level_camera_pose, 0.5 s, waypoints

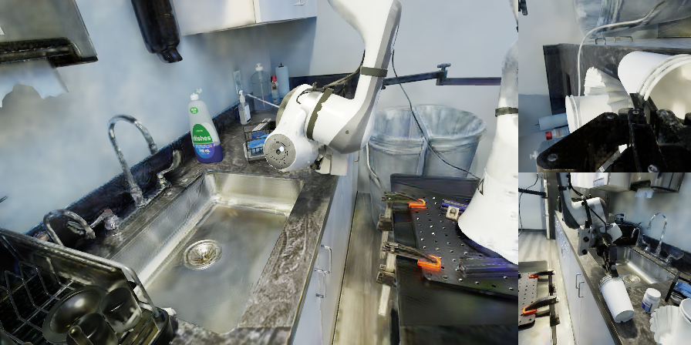R 153 338 736, 42 38 83, -18 93 -33, 8. Camera 431, -7 48 88, 99 14 0
R538585434542538583482593467008

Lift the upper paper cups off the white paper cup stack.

R538585433542537583483593467007
